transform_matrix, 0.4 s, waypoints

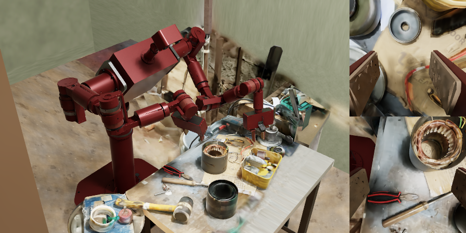R 562 -37 210, -6 42 -91, 99 14 1, 73. L 696 300 71, 18 -7 -98, -47 -88 -3, 43. Base. Camera 1453 -1154 1283, -55 61 -56, 74 67 0
right matrix: -0.134 0.989 -0.055 0.562 0.896 0.145 0.419 -0.037 0.423 0.007 -0.906 0.210; gripper: 0.073
left matrix: 0.861 -0.475 0.183 0.696 -0.471 -0.880 -0.069 0.300 0.194 -0.027 -0.981 0.071; gripper: 0.043
base: 0.000 0.000 0.000

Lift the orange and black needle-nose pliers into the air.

right gripper: 0.074
left matrix: 0.950 -0.033 0.310 0.616 -0.044 -0.999 0.027 0.259 0.308 -0.040 -0.951 0.076; gripper: 0.036
